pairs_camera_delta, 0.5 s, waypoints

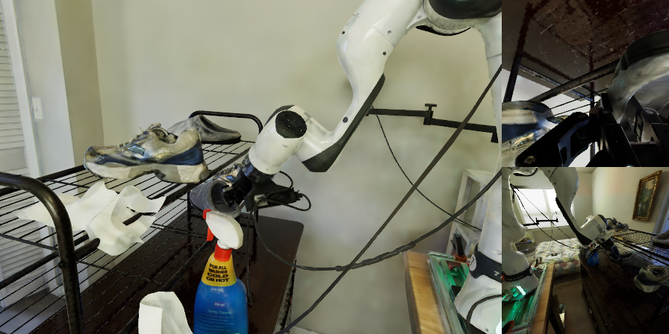R -47 99 875, -38 54 75, -85 11 -51, 21. Camera 529, 4 -96 -27

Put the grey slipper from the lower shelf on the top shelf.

position x=+24 y=-13 z=-25 rotation rx=-0.2 ry=+0.3 rz=+0.0 grip=-21
